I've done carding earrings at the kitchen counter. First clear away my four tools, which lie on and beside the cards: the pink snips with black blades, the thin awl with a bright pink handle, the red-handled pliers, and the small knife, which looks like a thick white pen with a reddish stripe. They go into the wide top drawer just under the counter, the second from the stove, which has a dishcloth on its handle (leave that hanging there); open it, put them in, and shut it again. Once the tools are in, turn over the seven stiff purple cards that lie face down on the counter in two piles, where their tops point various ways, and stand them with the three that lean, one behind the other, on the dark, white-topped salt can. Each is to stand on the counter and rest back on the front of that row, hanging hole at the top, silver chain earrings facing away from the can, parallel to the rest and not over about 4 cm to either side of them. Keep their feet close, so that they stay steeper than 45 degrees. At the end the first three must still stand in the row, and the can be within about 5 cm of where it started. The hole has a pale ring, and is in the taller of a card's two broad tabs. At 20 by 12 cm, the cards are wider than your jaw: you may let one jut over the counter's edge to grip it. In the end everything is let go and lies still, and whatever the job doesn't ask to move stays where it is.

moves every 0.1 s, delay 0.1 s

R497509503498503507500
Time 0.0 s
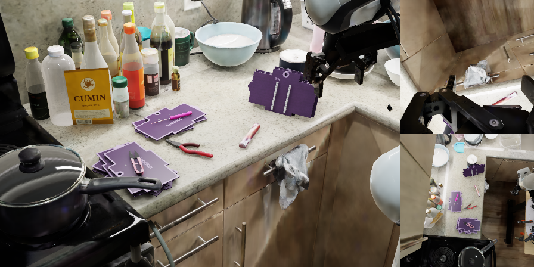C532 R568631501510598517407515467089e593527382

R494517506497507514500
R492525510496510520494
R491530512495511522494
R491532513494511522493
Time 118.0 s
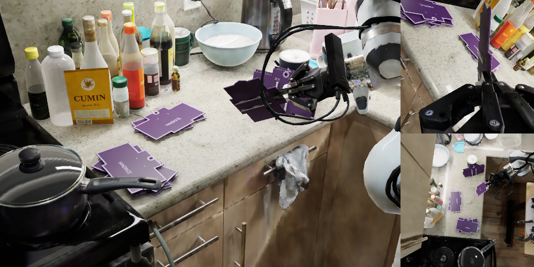C532 R541652542414545522499455589003e581538445

R500485520478506482498
R500486522479508481498
R499487523480509481498
R499489524482510480498
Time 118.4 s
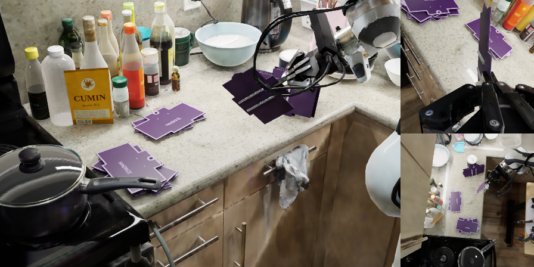C532 R541648546425565513496475597003e578536441

R500492525483511480498
R500495526484513480498
R499496527485514479498
R499499528485515479498
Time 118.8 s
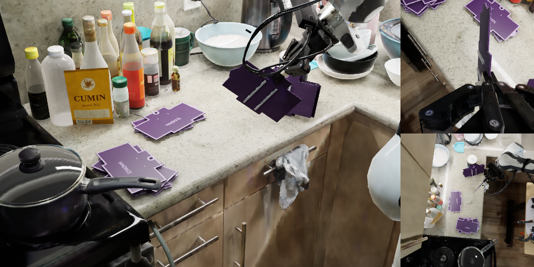C532 R542646550442581508501491600003e575536440

R499502530486516479498
R499505531487517479498
R499507531488518479498
R498507531488518480498
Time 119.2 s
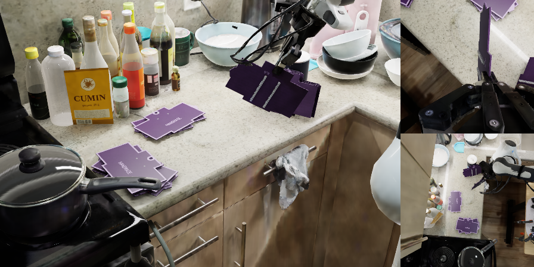C532 R543645555461592504514502599003e571538442

R497507529487518480498
R498506528487519481498
R498505528488520481498
R498505528488520481498
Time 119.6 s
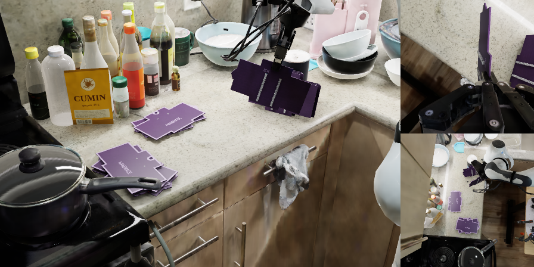C532 R543645561480598498531508595003e565543448

R498505528489521481498
R500511529492515486498
R503517530495510491498
R506522530497506495498
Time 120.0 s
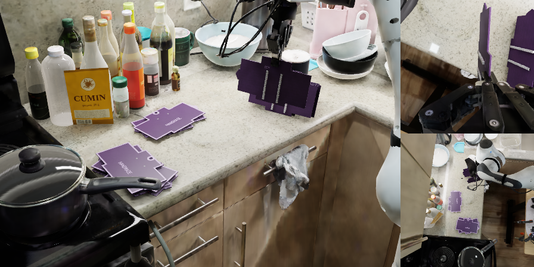C532 R544646567493600493546510588003e561550455

R509524529497504497498
R508524527498503498498
R506525526498502500498
R502527523
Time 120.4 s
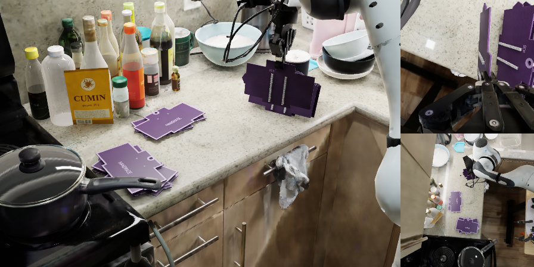C532 R549652573497600493548508587003e560557461

R499527519498501502498
R495526516498501503498
R492521513498501503498
R491518512498500504498
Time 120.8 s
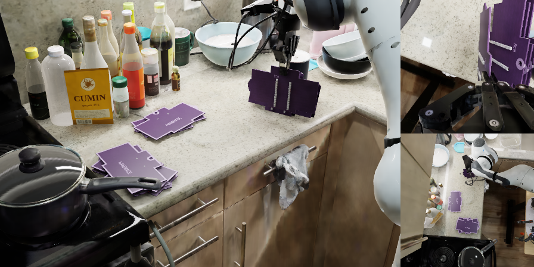C532 R552658577499600492549507587003e560563465

R491515511498500504498
R491514510498500505498
R491512508498500505498
R491511508498500505498
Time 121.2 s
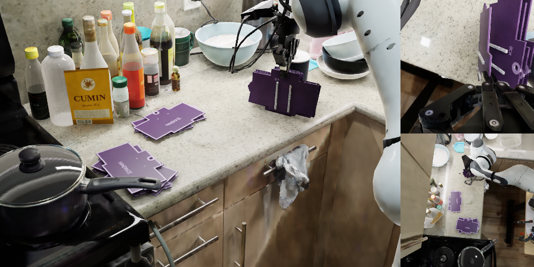C532 R553661579500600492550507587003e560566467

R492511509498500505498
R492511509498500505498
R491510507498500505498
R490509505498500505498
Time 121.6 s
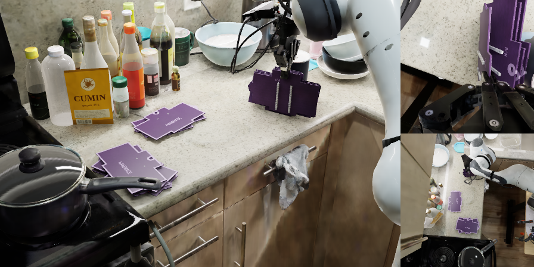C532 R554662581500600493550507586003e561568469

R489508503498500505498
R488507502498500505498
R488506502498500505498
R491505502498500503498
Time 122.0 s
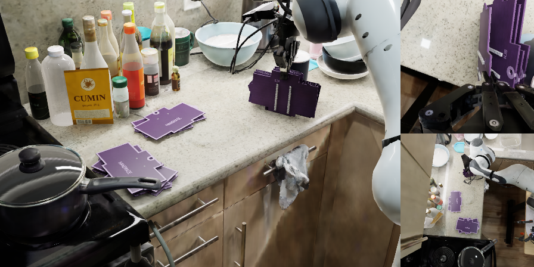C532 R552663581497600492550509586003e561570470

R495504502
R498502502
hold
hold
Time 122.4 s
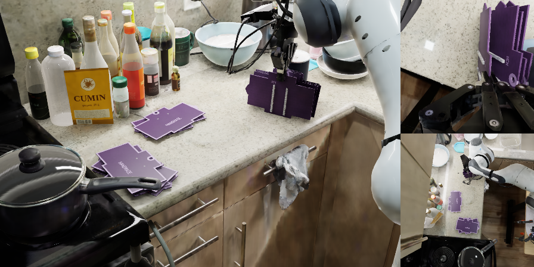C532 R551664582496599490550510586003e562572471

hold
hold
hold
R500499499500500500514
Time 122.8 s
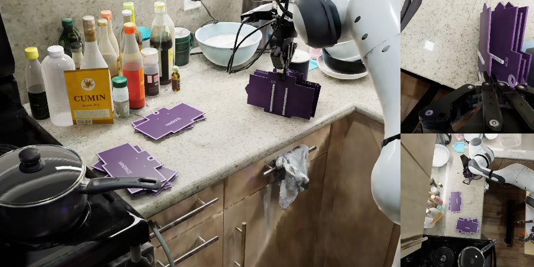C532 R551664582496599491549510586003e562572471

R500499499500500500512
R500499499500500500510
hold
R501486500
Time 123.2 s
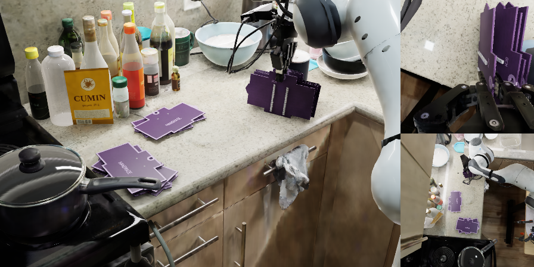C532 R551664582496599491549510586015e562572471

R501474501
R496464491500496500500
R492459481501492500500
R487471469501489499500
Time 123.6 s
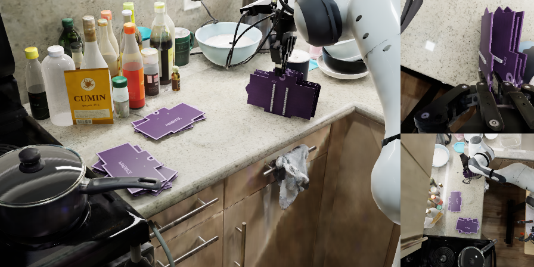C532 R549657583494599491547511588015e562569469

R485486458501487498500
R481500451501486498500
R479508450502486498500
R479511453502486498505
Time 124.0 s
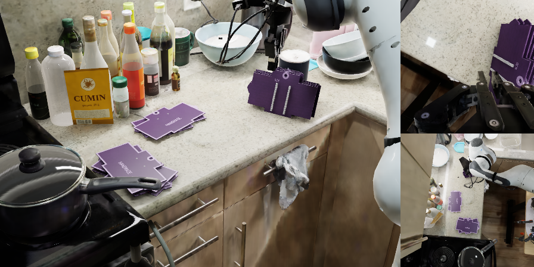C532 R542653573495599490536511593015e559561463

R478510456503486499505
R477509461503486499509
R475509463503485499506
R474509466504485499510
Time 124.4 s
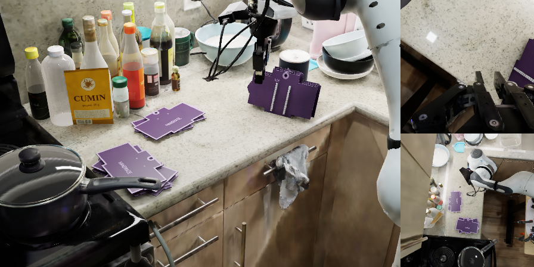C532 R532657563497599490523510597026e555555457

R472509467504485499506
R472510468504486499509
R472509469504486499505
R472509470504485499510
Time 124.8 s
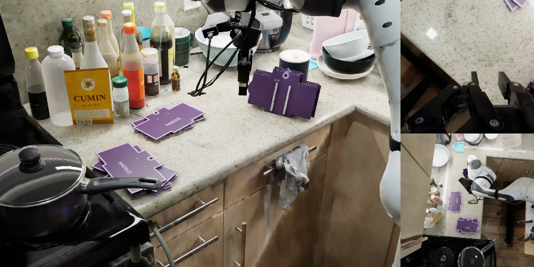C532 R521660555497600491509509599037e553552452

R472509471504485499506
R472509472504485499510
R473509472504485499505
R473509473505486499511
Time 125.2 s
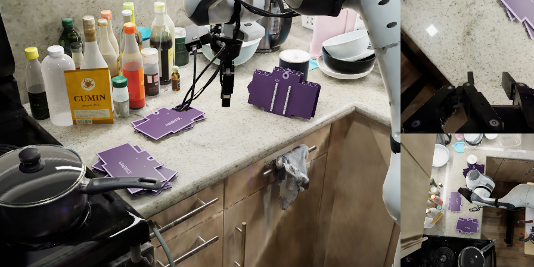C532 R509664548498600492495508600048e550551449

R473509473505486499506
R472509473505485499511
R472509473504485499506
R472508473504485499510
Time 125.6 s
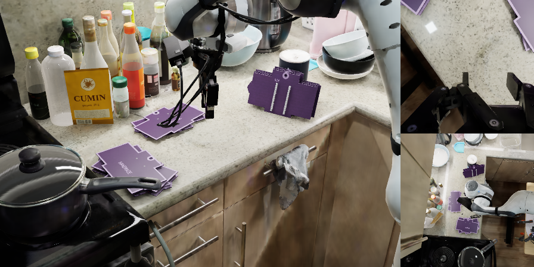C532 R498667540499600494481506598061e547550447

R472509474504485499505
R472509475505485500510
R472510476505485500506
R472511476505485499510
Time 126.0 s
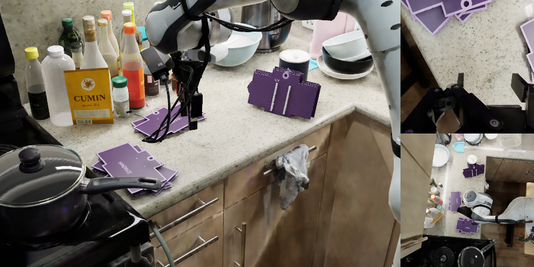C532 R487670532499600495468505595073e544550444

R472511477505485499505
R471512478505485499509
R470514479505485500505
R472515481504486499510
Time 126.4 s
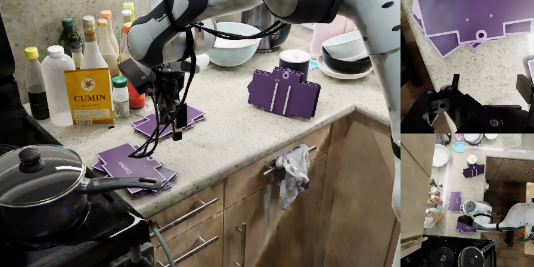C532 R476672524499600496455503589083e541551442

R476514484504488499506
R480512489504489499500
R488509497504492500500
R494511503504495500500
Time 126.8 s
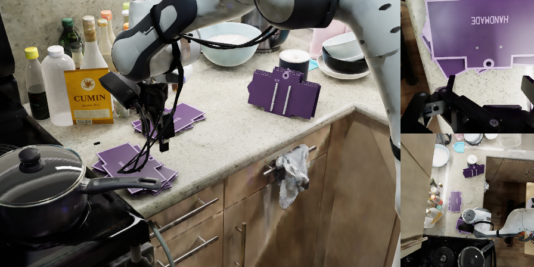C532 R468675517500600497447503584089e538552441

R499514506504497500500
R501516507504498499500
R501516507504498499500
R501515506503498499500
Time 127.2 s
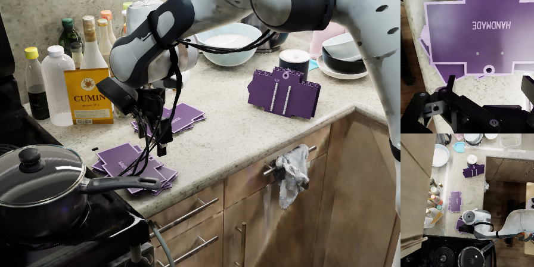C532 R468679518500600497446502584089e537553441

R500514506503498500500
R499513506503498500500
R499512506503498500500
R499509506503498500500
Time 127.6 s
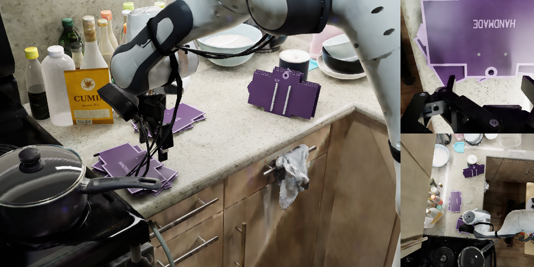C532 R469682518500600497446502584089e536555442

R499507506503498500500
R498504506503498500500
R498503506503498500500
R499503505503498500500
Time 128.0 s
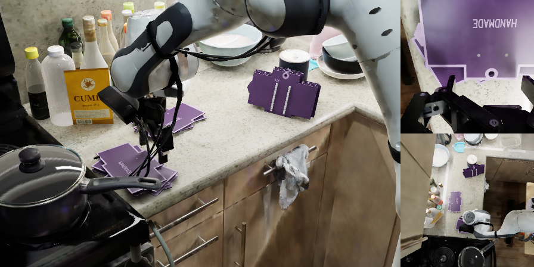C532 R468683518500600498445501584089e535555442

R500502503
R500501501
hold
hold
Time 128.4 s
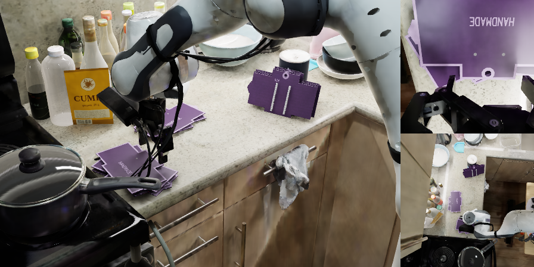C532 R468683519500600500444500583089e535556442

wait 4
R500507500
R499514500
R499514500
R498512500
R498507500
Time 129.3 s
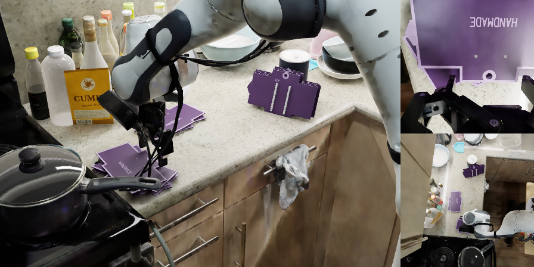C532 R468686519501600501444500583089e534557443

R498503501
R498501501
R498500501
R498500501
R498501501
hold
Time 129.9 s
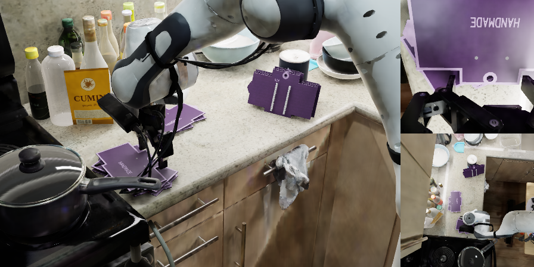C532 R468687519501600501444500583089e534558443

hold
R499502500499501500477
R499502500499501500477
R500501499499501500481
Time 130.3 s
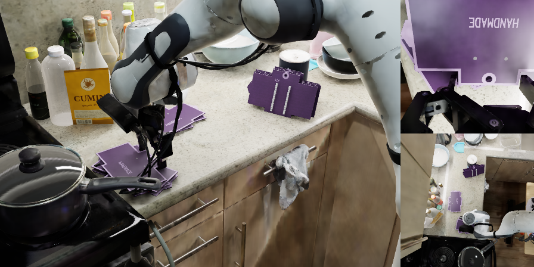C532 R467687519501600501444500583079e534558443

R500501499499501500488
R501479498499501500488
R501457498499501500488
R502458498
R504465497
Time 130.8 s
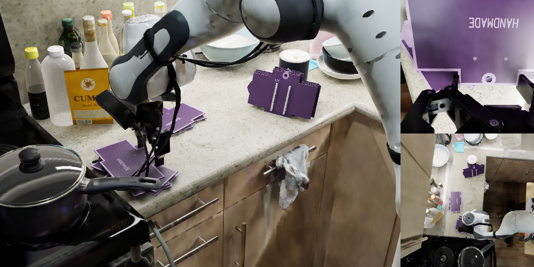C532 R466682520500600501444499583079e534557443

R507478496
R508490495
R509495495
R509496495
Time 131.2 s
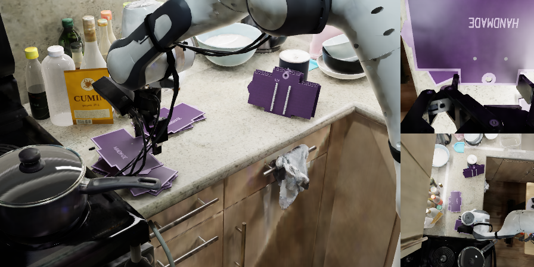C532 R466678520499600500444499583079e536554442

R508496496
R506495496
R504495496
R503496497
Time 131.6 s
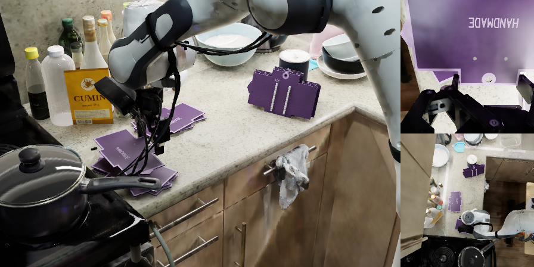C532 R467677520500600500444500583079e536554441

R501498498
hold
hold
hold
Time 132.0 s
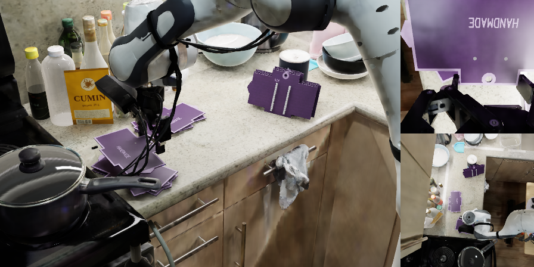C532 R467676519500600500445500583079e537553441

R500501502
R500501502
R500501502
R499501502
R499501501
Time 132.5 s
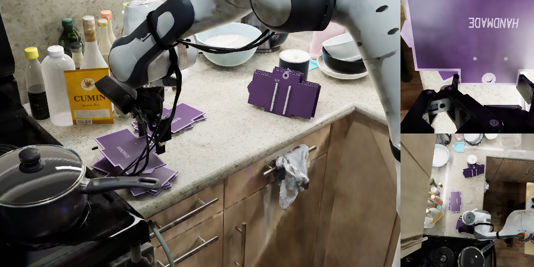C532 R468676519501600500444500583079e537553440

hold
R499501501
R513503504500506500490
R526504507500512500490
R539505509500516501490
R544504508501518502490
R545502506500519503490
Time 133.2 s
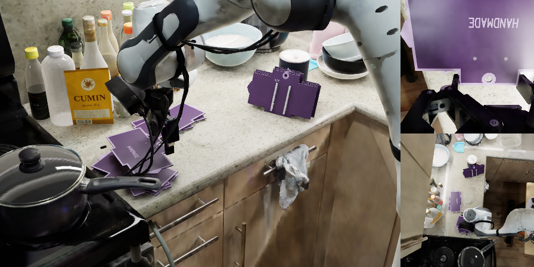C532 R477679522503600501455501590079e538552441

R544501504500520503490
R543500503500521504490
R542500503500521504490
R542501503500520504490
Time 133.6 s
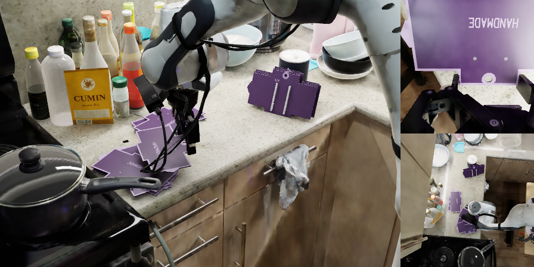C532 R491680525504600501474500597079e542549441

R542501503500520504490
R542501504500520504490
R542501505500521504490
R542501505501521504490
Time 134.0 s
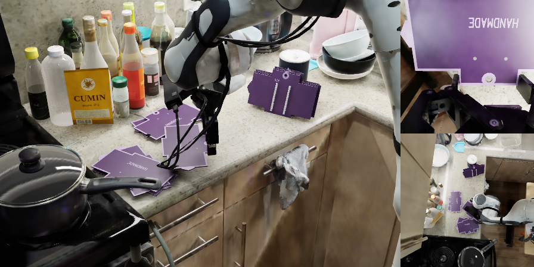C532 R506682527504600500494501600079e546547441

R541501506501520504490
R541501506501520504490
R541501506501520503490
R541500507501521503490
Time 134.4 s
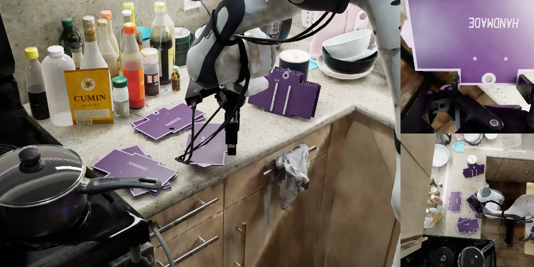C532 R520683529504600499514500599079e549545442

R540500508501521503490
R540501508501520504490
R540501509502520504490
R541501509502520504490
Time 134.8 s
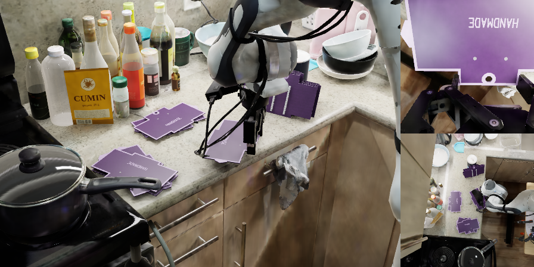C532 R533685531503600499534500594079e551545443

R541501509502521503490
R529511507502516503490
R517521505502511503490
R506520504502506503490
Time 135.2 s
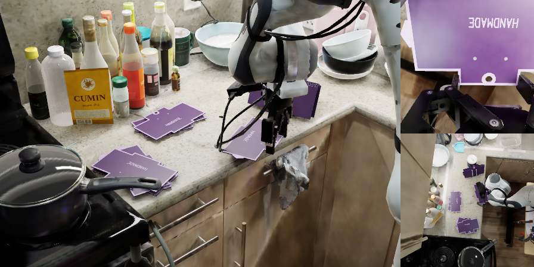C532 R545687533503600499549500587079e553545445

R499516504501503502490
R495510505501501502490
R494505507502501503490
R494502508502501503490
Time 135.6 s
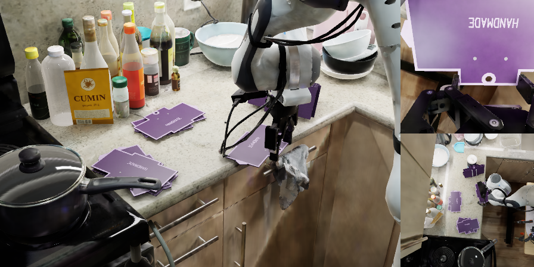C532 R546690532503600498551500586079e553546446

R495502508502501503490
R496502507
R498502506
R499502505500499501514
